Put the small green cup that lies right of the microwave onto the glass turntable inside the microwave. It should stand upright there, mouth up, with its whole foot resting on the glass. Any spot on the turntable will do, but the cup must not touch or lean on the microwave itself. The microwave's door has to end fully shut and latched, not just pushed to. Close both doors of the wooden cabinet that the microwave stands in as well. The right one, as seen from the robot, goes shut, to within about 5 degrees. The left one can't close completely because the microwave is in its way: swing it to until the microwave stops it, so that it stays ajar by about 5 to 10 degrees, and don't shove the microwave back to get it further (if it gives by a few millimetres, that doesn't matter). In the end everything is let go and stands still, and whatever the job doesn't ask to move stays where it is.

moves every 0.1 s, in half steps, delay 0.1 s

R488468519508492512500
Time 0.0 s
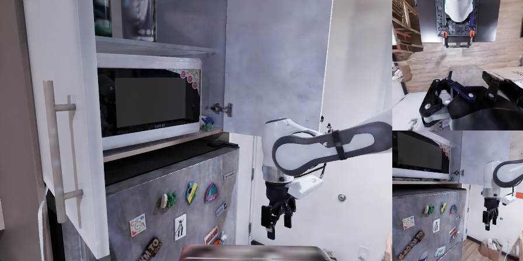C512 R563622440508599492426500433088e645532364

R476436536516486522500
R465406552524480534500
R463386559528476539500
R463378559529474541500
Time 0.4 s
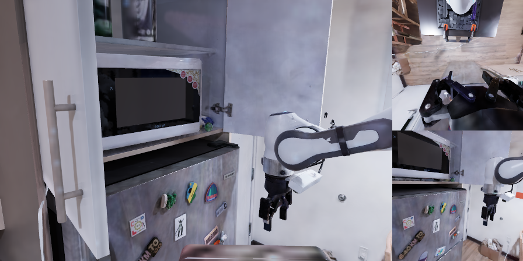C512 R560615445499600499430499429088e647533363

R463380557529472541500
R460382556527472541500
R458384555527472541500
R454386556525472542500
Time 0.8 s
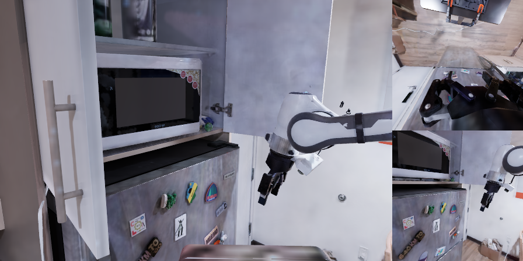C512 R555599455479597513440497420088e653536360

R450386558525472542500
R447386561523472543500
R444388564523472541500
R439388568520474540500
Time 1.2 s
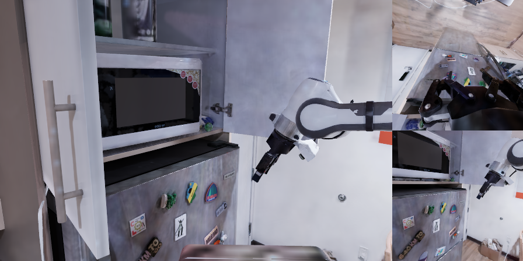C512 R548583464458588521451497413088e657537362

R432390572518474538500
R425392581516474539500
R419394590515474537500
R413398598514474535500
